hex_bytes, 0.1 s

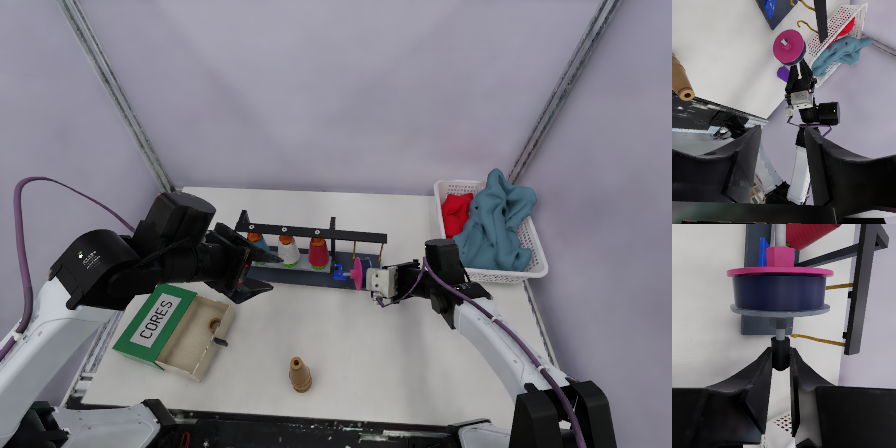R 126 702 420, -67 56 49, 0 -66 75, 17. L -116 501 304, 47 74 48, 38 -67 64, 47. Camera 849, 0 77 63, 100 0 0

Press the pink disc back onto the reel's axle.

7988258697C777B815FFF8008008008008008007AA
